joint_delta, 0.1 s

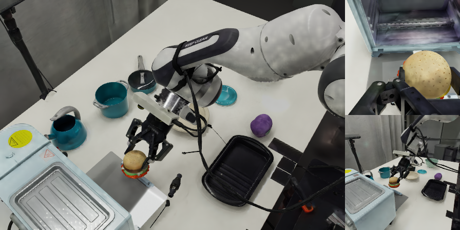R joints -10 24 7 -115 64 121 50, 603 142 144, 8 80 -60, 99 -12 -1, 62. Camera 234 477 947, 37 -51 -78, -81 -58 0

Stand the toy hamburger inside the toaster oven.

R517549519541522516489460
